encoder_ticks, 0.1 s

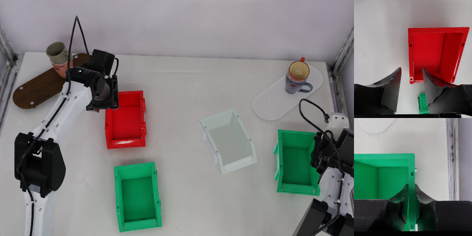R joints -27 89 53 -10 -19 -16, 369 -449 98, 74 -2 -67, -5 -100 -2, 10. L joints -16 129 119 -57 -9 -19, 492 189 114, 43 3 -90, 11 -99 2, 43. Camera -179 -64 1196, 51 2 -86, 5 -100 0
1737,3062,2652,1931,1837,1867,10,1870,3512,3404,1402,1950,1829,43

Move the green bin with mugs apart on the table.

1723,3069,2608,1999,1791,1843,0,1868,3514,3415,1374,1940,1824,42
